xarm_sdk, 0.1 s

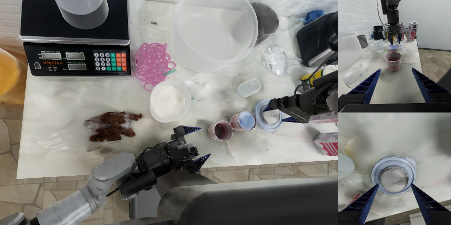R 251 -374 37, -1 0 -100, -44 -90 0, 93. L 150 -37 88, 30 -94 -17, -95 -30 0, 92. Camera 149 199 700, 17 -19 -97, -4 -98 18
right.set_servo_cartesian([250.7, -374.4, 36.7, 180.0, 0.4, -26.0])
right.set_gripper_position(767)
left.set_servo_cartesian([150.1, -37.4, 88.1, -179.9, -80.0, -72.5])
left.set_gripper_position(755)

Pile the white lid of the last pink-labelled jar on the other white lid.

right.set_servo_cartesian([252.3, -373.6, 71.0, 180.0, 0.2, -26.0])
right.set_gripper_position(780)
left.set_servo_cartesian([150.1, -37.3, 87.8, -179.9, -80.0, -72.5])
left.set_gripper_position(760)
